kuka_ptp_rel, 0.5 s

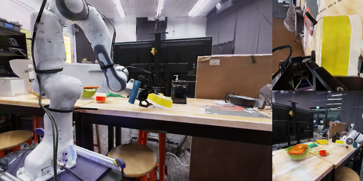R joints -2 -8 -19 -152 -129 131 58, 465 -297 59, 50 -81 -30, -19 24 -95, 68. Camera -391 -571 232, 89 44 -13, 44 -90 1

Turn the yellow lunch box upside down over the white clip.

PTP_REL {A1 -0.55, A2 -0.84, A3 -1.39, A4 1.90, A5 4.26, A6 6.46, A7 -6.49}
GRIP(88.3)
